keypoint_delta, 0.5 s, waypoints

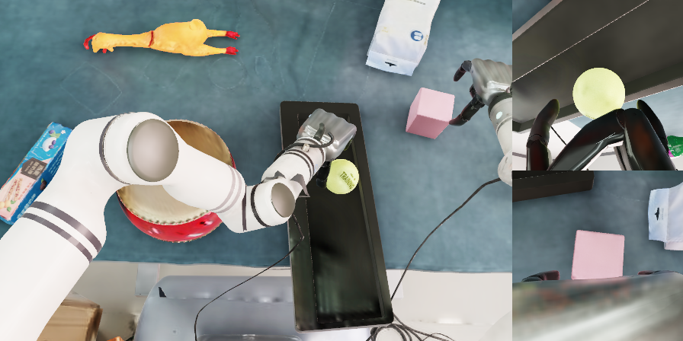R 389 762 536, -47 86 22, 21 -13 97, 88, tips -21 74 136, -30 150 143, -31 76 88, -43 82 70, -59 83 58. L 145 788 409, 43 86 -26, 51 0 86, 85, tips 30 75 133, 47 148 141, 41 79 87, 54 83 72, 65 79 56. Camera 863, 0 89 45, 100 0 0

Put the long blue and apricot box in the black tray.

R500500499498501496501500506t500501499i500500500 L486479503502500510499501498t500501500i500499500
